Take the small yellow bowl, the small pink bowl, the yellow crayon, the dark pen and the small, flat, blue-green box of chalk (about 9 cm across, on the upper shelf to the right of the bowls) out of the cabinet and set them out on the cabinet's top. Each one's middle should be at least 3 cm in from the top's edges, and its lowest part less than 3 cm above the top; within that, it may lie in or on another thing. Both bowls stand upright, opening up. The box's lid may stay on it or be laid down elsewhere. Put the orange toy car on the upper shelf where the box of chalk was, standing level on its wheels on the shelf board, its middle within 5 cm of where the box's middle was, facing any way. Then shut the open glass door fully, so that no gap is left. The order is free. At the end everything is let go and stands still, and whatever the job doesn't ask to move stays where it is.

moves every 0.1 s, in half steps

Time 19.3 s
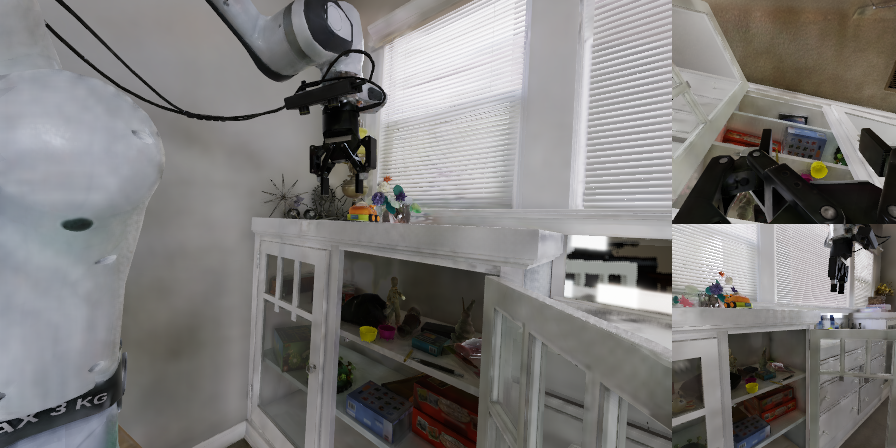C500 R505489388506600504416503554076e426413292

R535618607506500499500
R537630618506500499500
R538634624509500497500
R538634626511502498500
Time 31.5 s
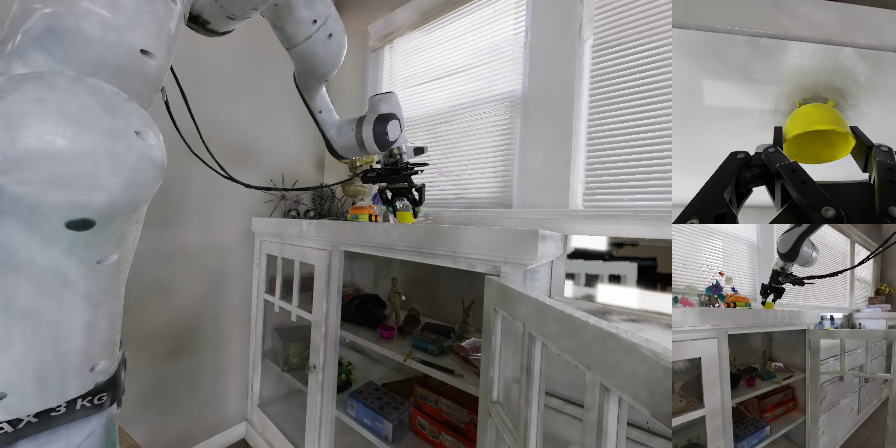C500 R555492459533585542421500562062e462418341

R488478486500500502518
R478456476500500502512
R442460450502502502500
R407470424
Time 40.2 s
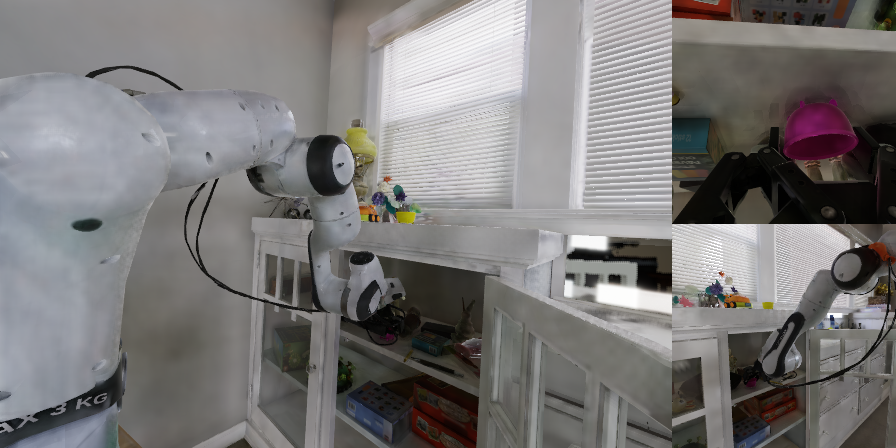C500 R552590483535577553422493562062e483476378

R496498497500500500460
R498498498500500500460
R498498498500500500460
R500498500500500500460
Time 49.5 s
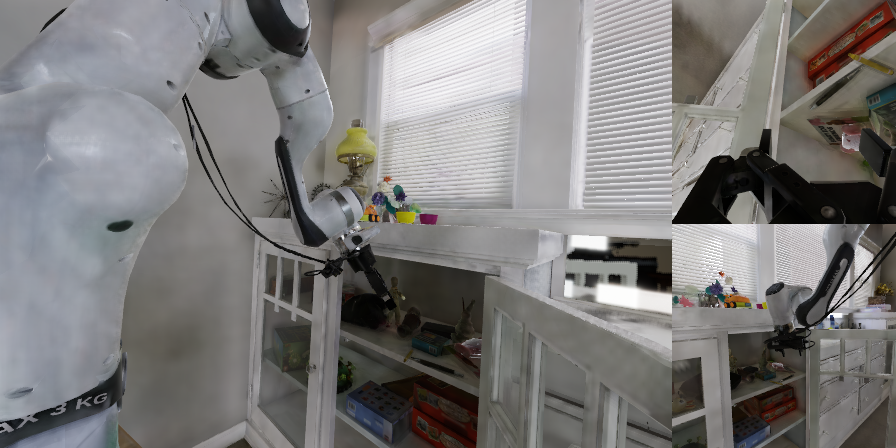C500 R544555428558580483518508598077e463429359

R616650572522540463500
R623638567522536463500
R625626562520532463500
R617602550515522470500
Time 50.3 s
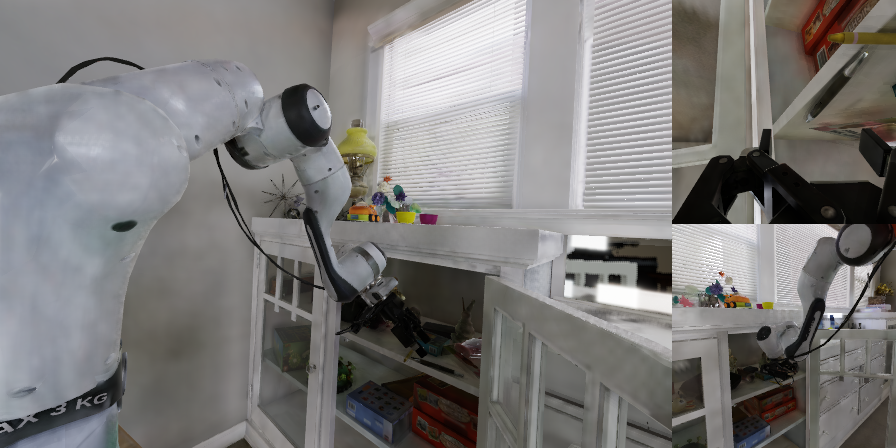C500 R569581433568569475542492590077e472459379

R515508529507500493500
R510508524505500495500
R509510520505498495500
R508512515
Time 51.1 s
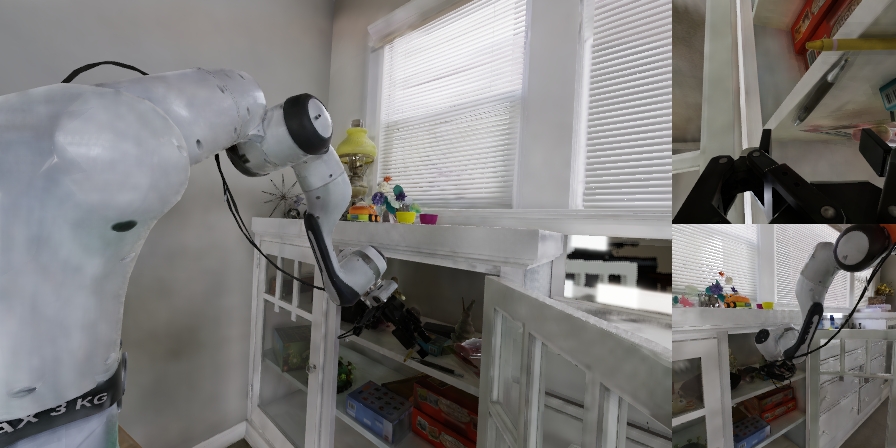C500 R570583437570567476541488590077e472462380

hold
hold
hold
hold
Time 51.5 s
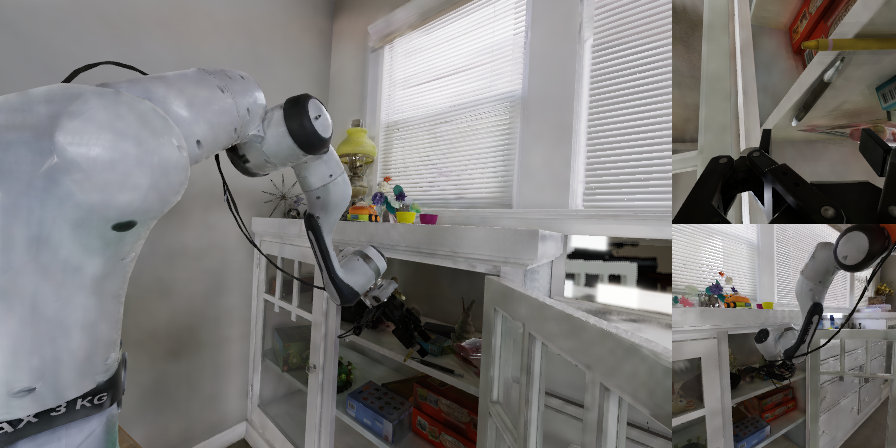C500 R570583437571567477541488590077e472462380

R499498496
R499498496
R499498496
R497500495
R497500495
R497500495
R497500495
R497498495
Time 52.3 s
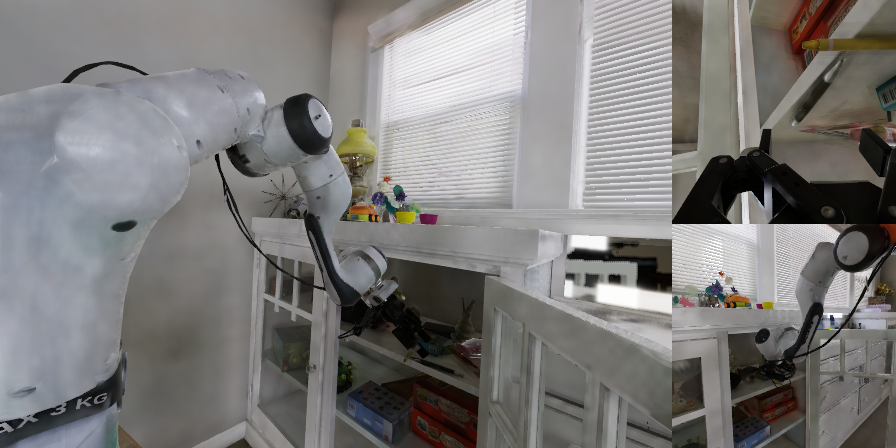C500 R571583437571567477541488590077e472462380

R496498497
R498496498
R498496500
hold
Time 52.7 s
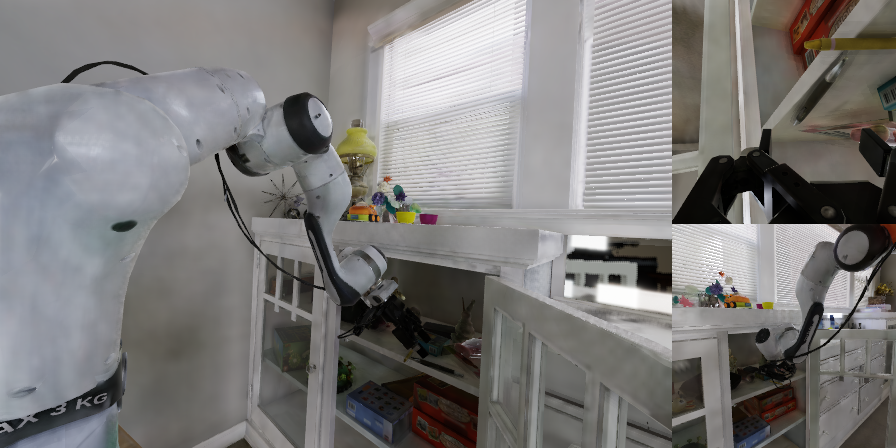C500 R570583437570567477541488590077e472462380

hold
hold
hold
hold
R502506500500500502460
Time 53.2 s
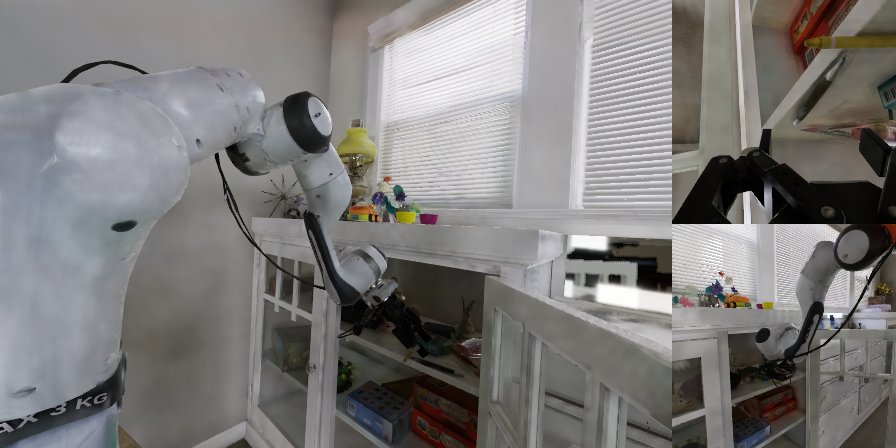C500 R570582437570567477541488590076e472461380

R506510499500500502460
R510514500500500502460
R514518498500500502468
R516522501498500500478
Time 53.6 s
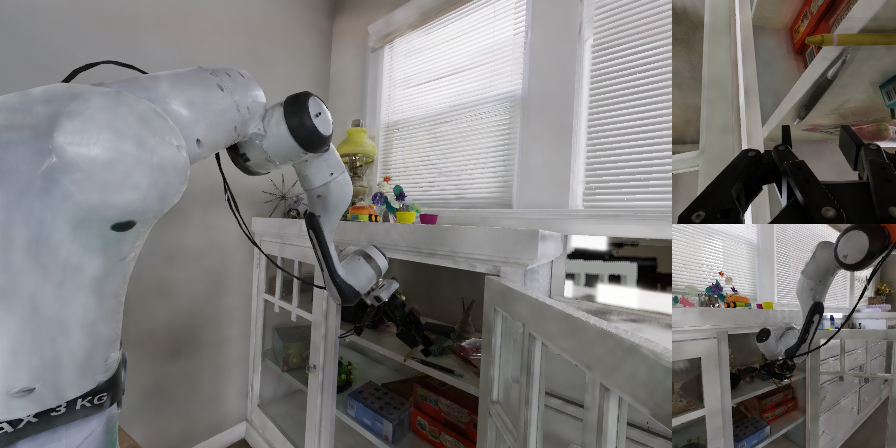C500 R571583436570568477541488590042e473462380

R518528501498500500486
R517530505
R521530508
R525528510
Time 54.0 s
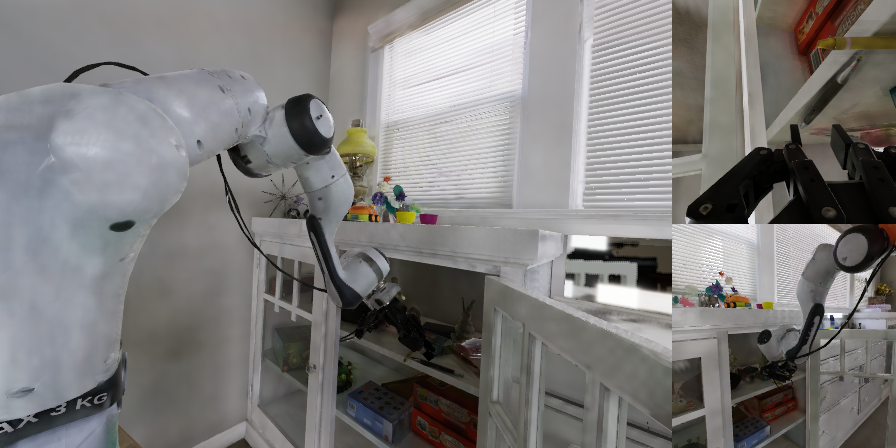C500 R572585434570568476542489590032e473463380

R529528511
R529530511
R529530511
R529530511
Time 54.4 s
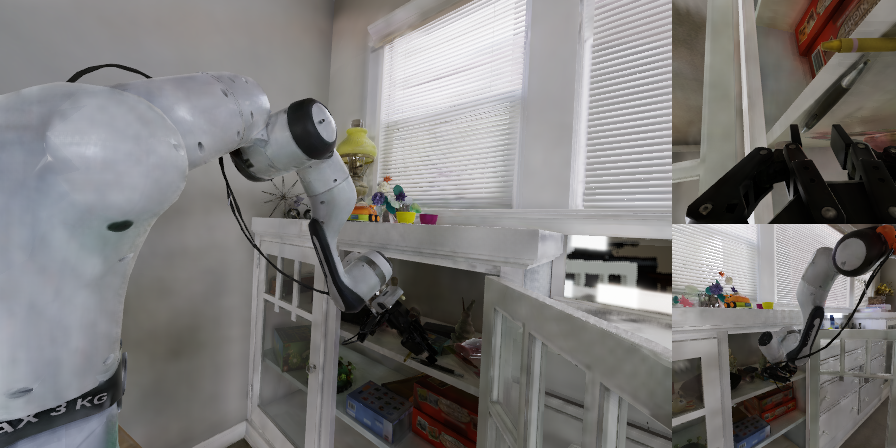C500 R573587434569568476542488590032e475465380

R528530513
R530530513
R530530513
R528528513
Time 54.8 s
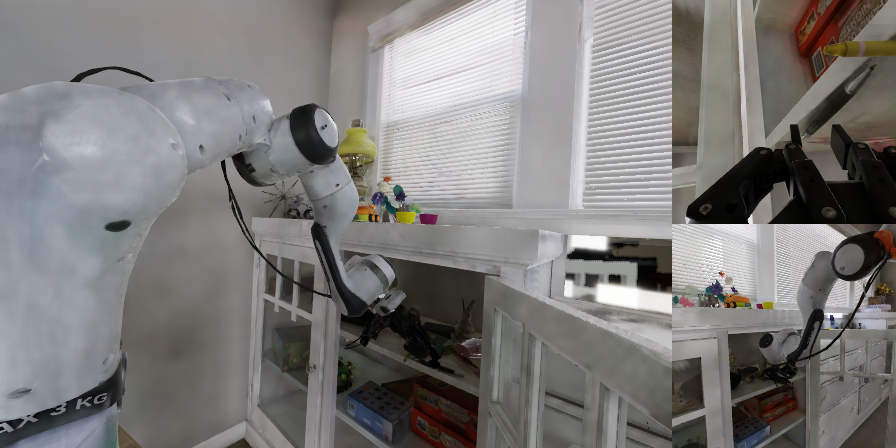C500 R575589433569568476542488590032e476467380

R524524512
R520520514
R518516515
R516514515
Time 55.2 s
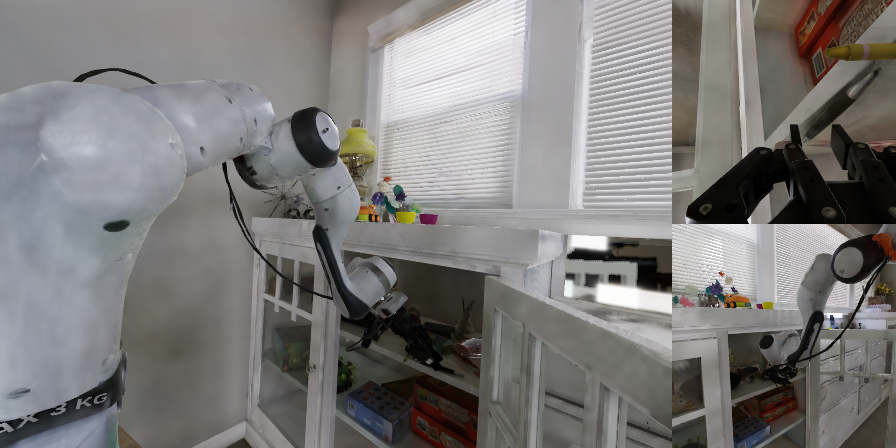C500 R576590433570568476542488590032e476468380

R516512515
R514512511
R511510508
R505506505
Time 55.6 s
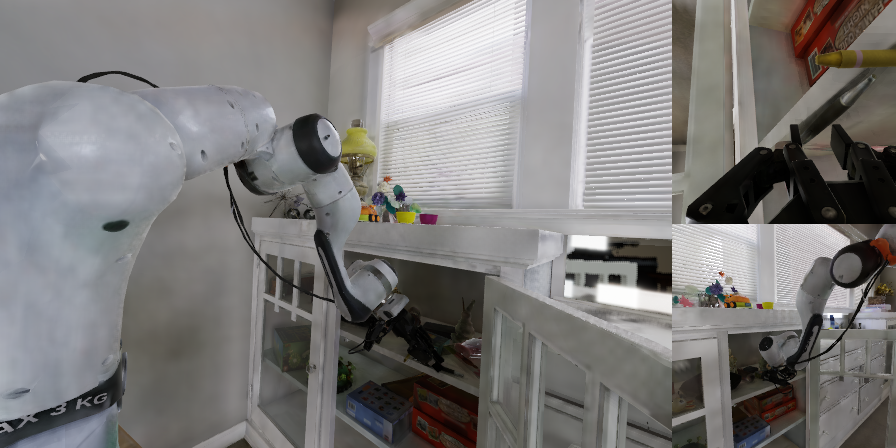C500 R578592435570567477541488591032e477471381

hold
hold
R498496498
R496496497
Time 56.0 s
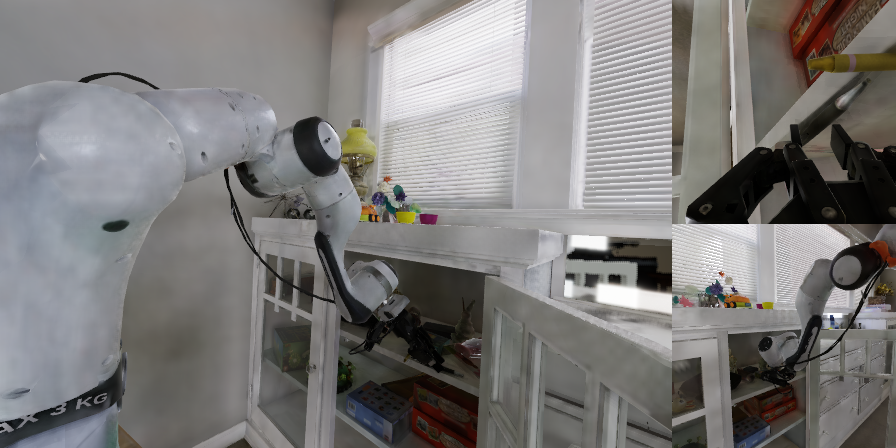C500 R578592435570567477541488590032e477472381

R497496495
R496496497
R496496497
R496496497
R496496497
R496496497
R496496497
R496496497
R496496497
R496498497
R497498495
R497498495
R497498495
R496500497
hold
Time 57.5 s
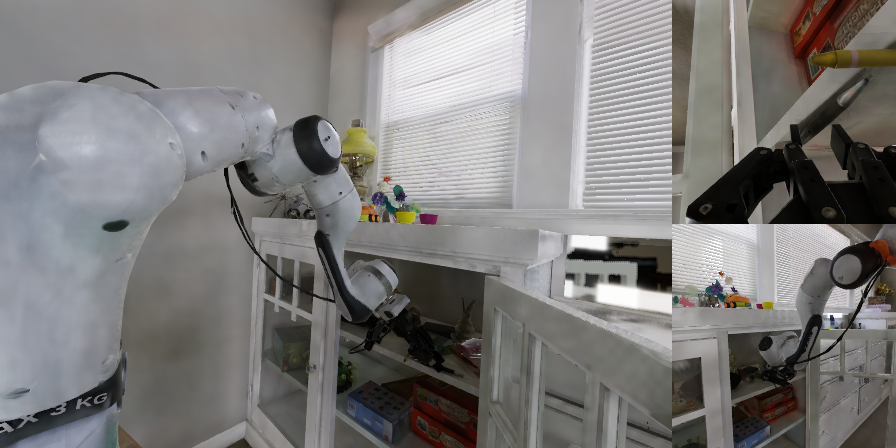C500 R578592435570567477541488590032e477471381

hold
hold
hold
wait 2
R502498500500500500485
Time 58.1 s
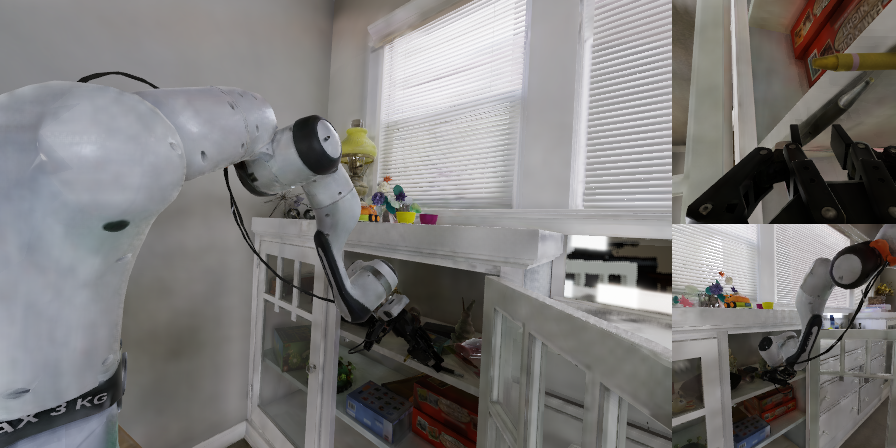C500 R578592435570567477541488590031e477471381

R502498500500500500485
R502502500500500500488
R502504500
R502508500
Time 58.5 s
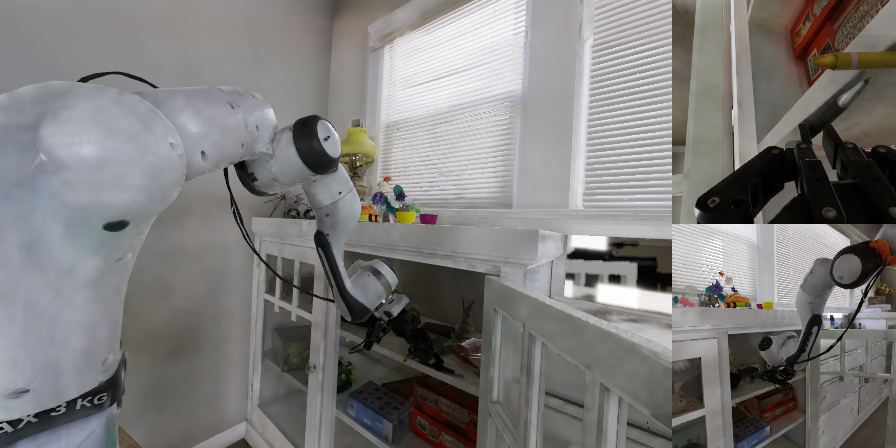C500 R578592435570567477541488590018e477471381

R502510500
R502510500
R502510500
R502510500
R502510500
R502510500
R504508503
R504508503
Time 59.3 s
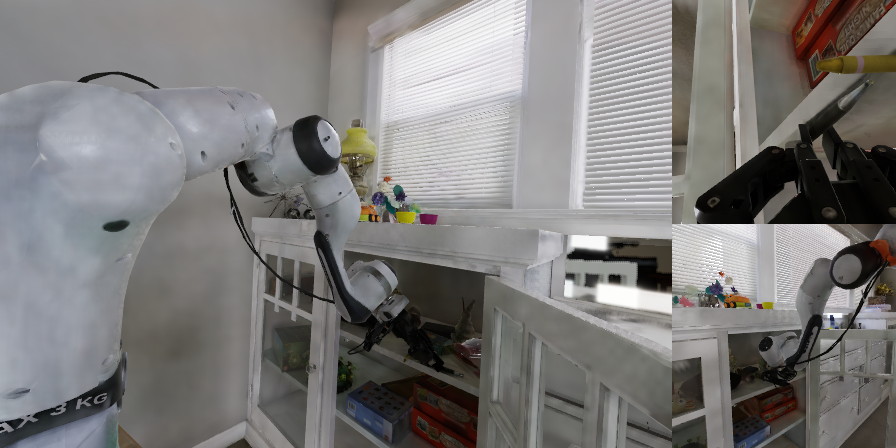C500 R578592435570567476541489590018e477471381

R500500500
hold
hold
hold
R500500500500500500483
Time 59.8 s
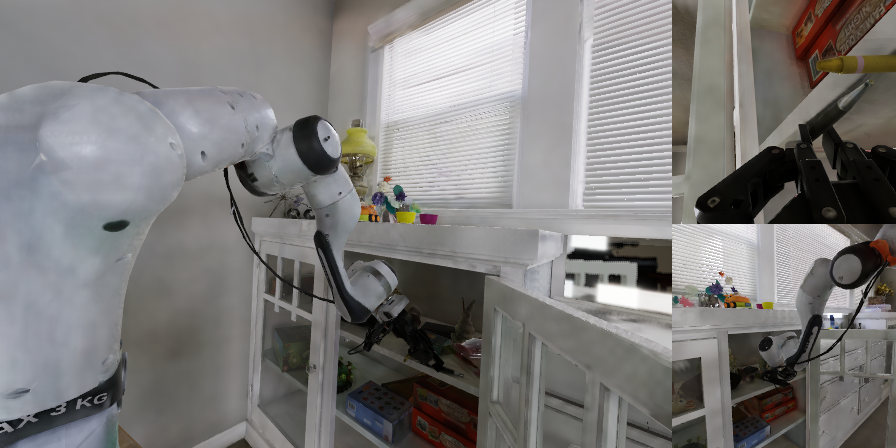C500 R578592435570567476541489590017e477471381

R500500500500500500483
R500500500500500500485
R500500500500500500490
R500500500500500500490
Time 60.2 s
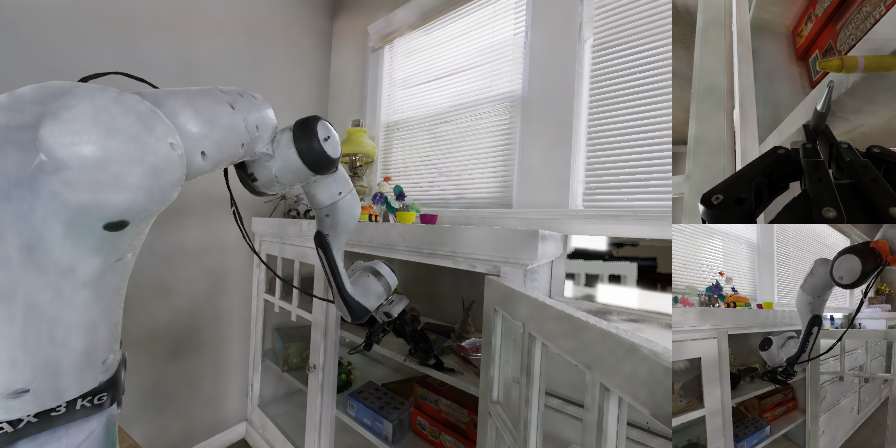C500 R578592435570567476541489590011e477471381

R500500500500500500490
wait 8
R494480501
R488460502
R470430499500496502490
R450404494499492504490
R429372476497486506490
